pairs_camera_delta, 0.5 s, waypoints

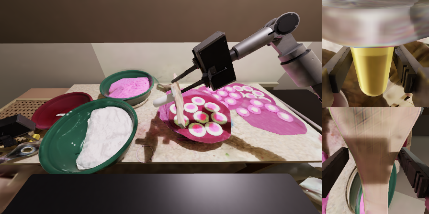R 66 -77 388, -82 43 38, -58 -62 -54, 49. L -646 182 521, -6 63 77, -84 39 -39, 34. Base. Head 0 45. Camera 537, 0 -70 -71

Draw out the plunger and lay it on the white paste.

R: rotation rx=+0.0 ry=+0.0 rz=+0.0 grip=-40 | L: position x=+1 y=+5 z=+10 rotation rx=+0.5 ry=-0.1 rz=+0.3 grip=+23 | base forward=+0 left=+0 turn_left=+0.0
